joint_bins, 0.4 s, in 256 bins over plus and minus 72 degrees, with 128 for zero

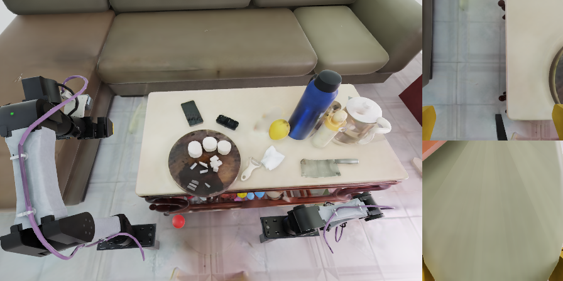R joints -82 189 73 52 -16 -36, 90 -632 76, 33 -39 -86, -68 -73 7, 80. L joints 14 78 99 -83 7 12, 280 357 763, 48 -1 -88, 0 -100 1, 93. Camera -107 -3 1290, 53 -3 -85, -6 -100 0

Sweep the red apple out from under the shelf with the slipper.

126 132 118 146 127 128 107 128 128 128 128 128 128 255
